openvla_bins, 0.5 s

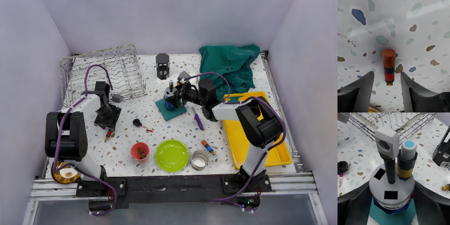R 8 -89 1002, -86 -33 39, 48 -76 43, 60. L -281 73 1024, 3 38 92, 96 26 -14, 41. Camera 961, 0 -49 -87

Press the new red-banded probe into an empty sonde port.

128 128 128 128 128 128 57 128 132 131 124 128 128 123
